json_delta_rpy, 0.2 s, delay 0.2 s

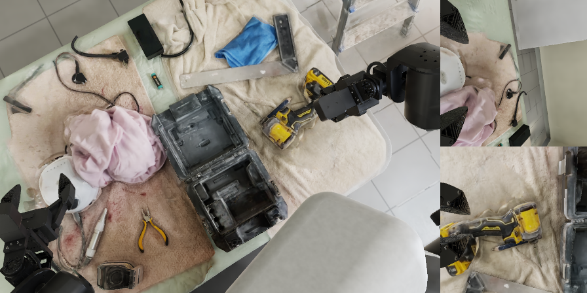R 305 -339 111, 18 15 -97, 98 -10 16, 29. L 494 325 170, 80 -24 -55, -29 -96 1, 92. Camera 196 35 1076, 16 -10 -98, -52 -86 0

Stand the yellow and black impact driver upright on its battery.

{"right": {"position": {"x": 2.5, "y": 9.5, "z": -2.2}, "rotation": {"roll": -5.7, "pitch": 3.1, "yaw": 0.1}, "grip": 0.76}}
